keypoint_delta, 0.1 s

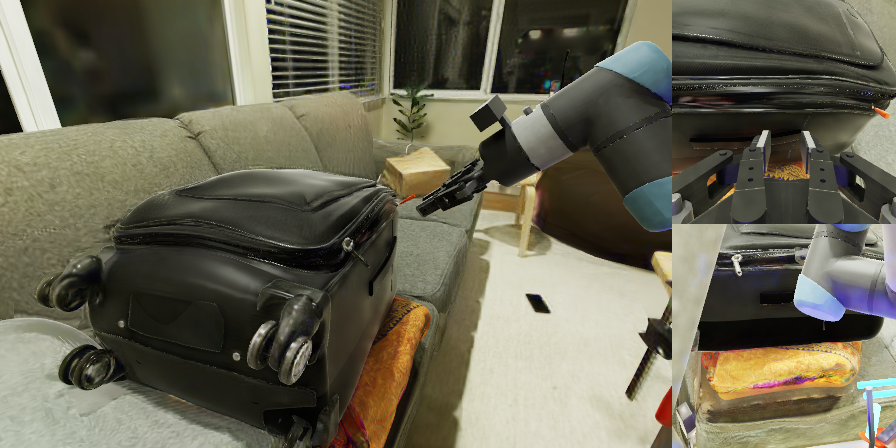R 149 196 519, -64 65 41, 49 -6 87, 28. Camera 570, -1 40 91, 100 3 0

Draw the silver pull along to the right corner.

R470487436497502481492499493
